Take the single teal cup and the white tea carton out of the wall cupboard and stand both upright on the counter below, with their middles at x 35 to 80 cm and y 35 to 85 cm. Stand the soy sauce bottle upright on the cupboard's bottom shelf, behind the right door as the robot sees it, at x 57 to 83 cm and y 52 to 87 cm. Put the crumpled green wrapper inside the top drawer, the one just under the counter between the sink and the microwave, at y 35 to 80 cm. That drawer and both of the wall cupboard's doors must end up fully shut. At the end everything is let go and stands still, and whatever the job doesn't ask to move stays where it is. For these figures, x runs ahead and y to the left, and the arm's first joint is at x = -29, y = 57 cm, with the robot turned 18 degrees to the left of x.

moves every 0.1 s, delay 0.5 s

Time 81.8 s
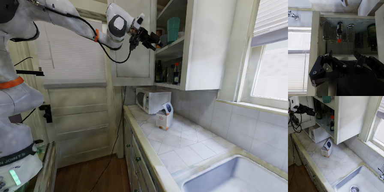C511 R524447415585542533464501593089e371444341

R507470508503499495500
R509483507502499498500
R510491506
R510494506
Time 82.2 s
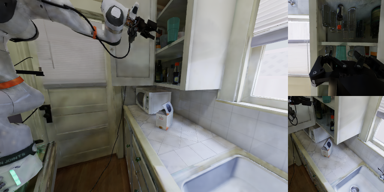C511 R522426417591528531467501594089e370444341

R509494506
R509493506
R508494505
R506495503
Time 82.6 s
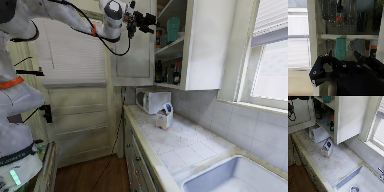C511 R521418418593522531468501595089e370444342

R503497501
hold
R498500500
R497501500
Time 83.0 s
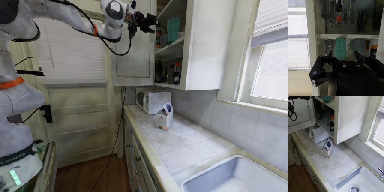C511 R522418419592522532468500595089e372445342

R497501500
R498501499
R498501499
R498501498
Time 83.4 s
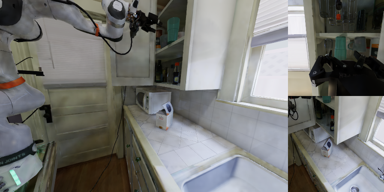C511 R524416419592521532467499594089e375445341

R498501499
R498501498
R498501499
R498501499
R499502499
R499502499
R500502499
R500502498
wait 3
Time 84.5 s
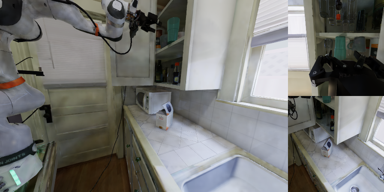C511 R523416420592522532467500594089e374445341

hold
hold
hold
hold
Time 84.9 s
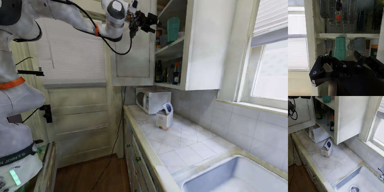C511 R523417420592522532467500595089e374445341

R514502506
R528504510
R542506515
R552505519
R545502518503498500500
R543499518504498500500
R541497518504499500500
R537495518504500501500
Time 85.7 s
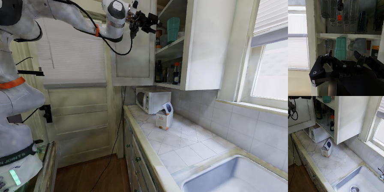C511 R525418419593522530468503595089e376445341

R536495517504500501500
R535496516504500501500
R535497514503500500500
R536498513
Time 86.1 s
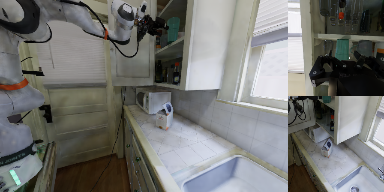C511 R536421422592522531467504594089e389449341

R535499512
R529500509
R523500507
R518499504
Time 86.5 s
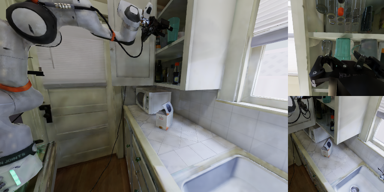C511 R543421426592522532467502594089e399455343

R511498502
R506498501
R505499500500501500460
R505500500500501500460
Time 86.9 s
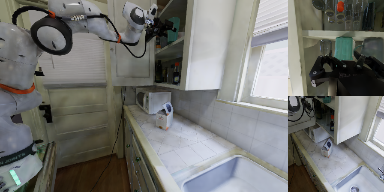C511 R550421429592522533466501594089e407461347

R505501500500501500460
R505501501500501500460
R505502501500501500460
R505502501500501500460
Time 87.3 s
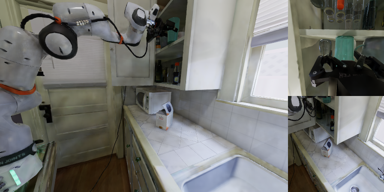C511 R551420429592522533466500594087e410464349

R505502501500501500460
R505502501
R504502501
R503502501
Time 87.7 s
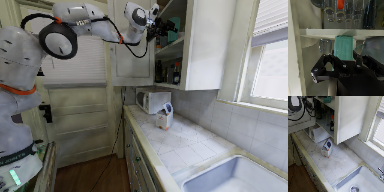C511 R551420429592522533466501594073e410464349

R501502501
R499496500
R497490499
R496487499
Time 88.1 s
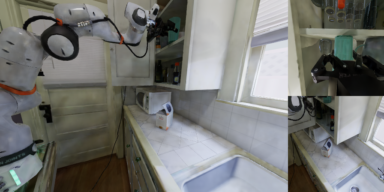C511 R552420429592521532467501594073e411465349

R495484499
R496486500
R497490500
R498493501
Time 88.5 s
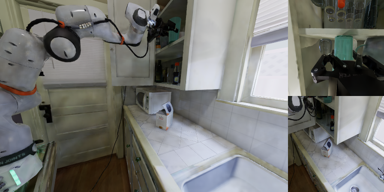C511 R553420429592522532467501594073e412466350

R498494501
R497494501
R496494501
R496494501
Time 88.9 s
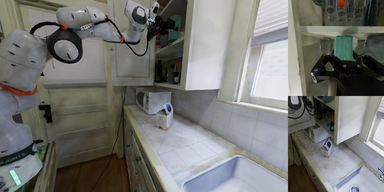C511 R552417429593522531468501595073e412467352

R497496501
R498498500
hold
hold
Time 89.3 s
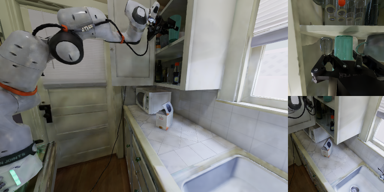C511 R553417429593522531468501595073e413467352

hold
hold
R486501494500503500490
R471501489500505500490
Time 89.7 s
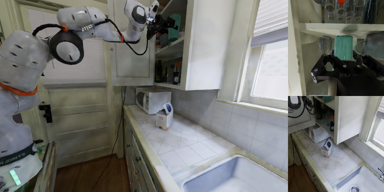C511 R552415429592521532467501594073e413467352

R467501488500505500490
R458502483500507500490
R452506480499509501490
R448510478499510501490
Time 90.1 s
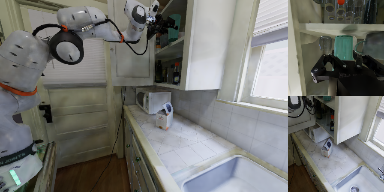C511 R552415429592521532467501594073e412467352

R457512479499509501490
R457515476500509500490
R457517473500510500490
R454519470501511500490
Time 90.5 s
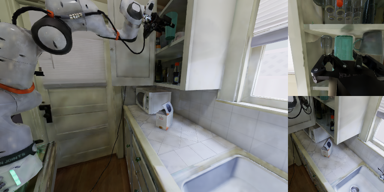C511 R544413427593521530469500595073e404459347

R463516472501509500490
R468525471501509499490
R473535471501509499490
R476545471502509499490
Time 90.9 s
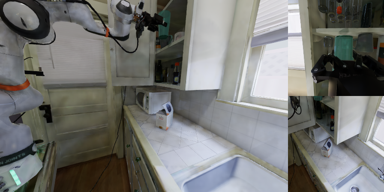C511 R532413425594522524475501597073e389450343

R482537475502507498490
R487539476501507498490
R491540477501507497490
R493546478501506497490
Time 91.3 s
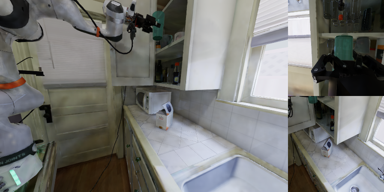C511 R522417421596523518481502598073e376445342

R495538482502505497490e481499499
R494540484502504498490e483499499
R494540485502504498490
R493544485502504498490
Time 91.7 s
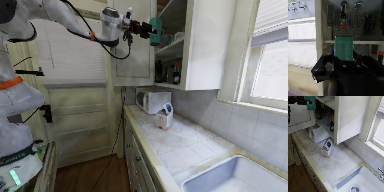C511 R518428417596524512487501599073e367444343

R493536486502503498490
R493537486502503498490
R493538485502504498490
R493544484502504498490
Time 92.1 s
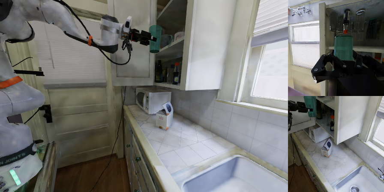C511 R518441414597523507492502600073e363444343

R494536486502503498490
R494538486502504498490
R494539485502504498490
R493544485501505498490
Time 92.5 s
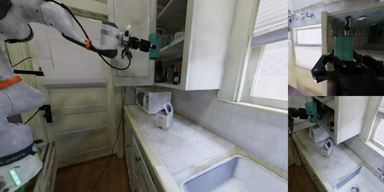C511 R517452412597523504496502600073e361444343

R494536485501504498490
R494537485501505498490
R495538484501505498490
R495544484501506498490
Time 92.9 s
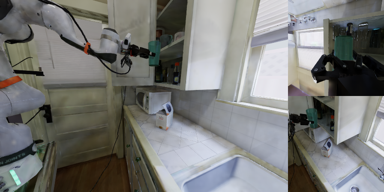C511 R516464410597523501499501600073e361444344

R496537486501504498490
R497539488502504498490
R498541489502503498490
R499547489502503498490
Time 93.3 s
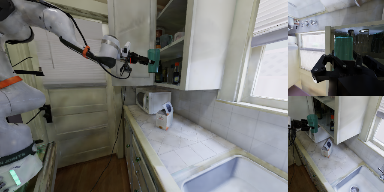C511 R516476408597523498502502600073e360444345

R500539491502502499490
R501541493
R502542494
R502548495
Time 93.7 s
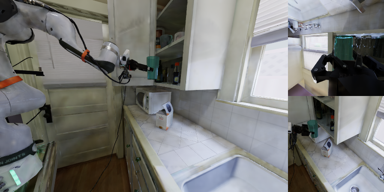C511 R514487405597522494506502600073e361444345

R501541496
R502543497
R502544497
R501549498
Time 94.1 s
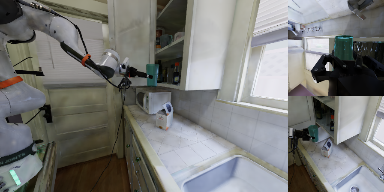C511 R514499404597522492508502600073e364444345

R501541498
R501543499
R501544500
R500549501
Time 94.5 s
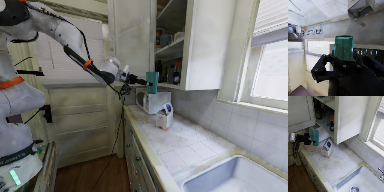C511 R514511403597522491509502600073e370445344

R499542502
R500545503
R500546503
R500551502
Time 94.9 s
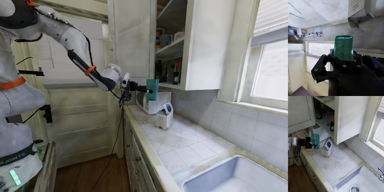C511 R514522402597522491509502600073e377446343

R499543502
R500545502e531515503
R500546502e531517505
R500550502
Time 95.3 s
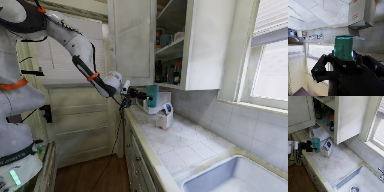C511 R515534402597522490510502600073e385448342

R500542502
R500545502
R501546501
R501550502
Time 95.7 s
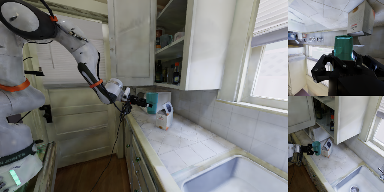C511 R515546402597522490510502599073e395452341

R501542503
R502542504
R503538504503499499490
R503535504503498499490
